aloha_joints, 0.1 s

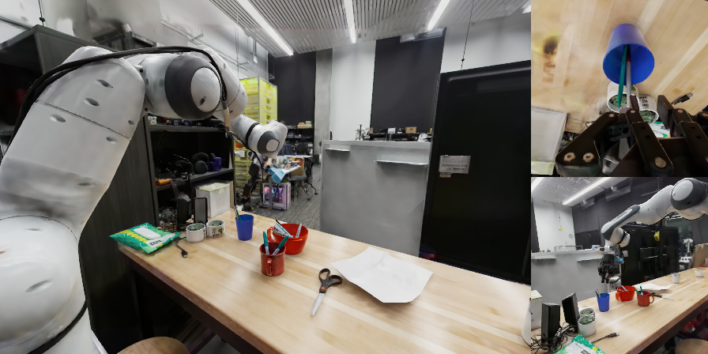R joints -14 26 22 -91 15 109 -111, 634 136 180, -16 39 -91, -93 -36 1, 29. Camera -35 -407 447, 82 54 -19, 55 -84 -1
[-0.249, 0.460, 0.377, -1.595, 0.267, 1.900, -1.944, 0.33]

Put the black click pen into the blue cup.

[-0.149, 0.578, 0.319, -1.390, 0.050, 1.775, -1.866, 0.31]
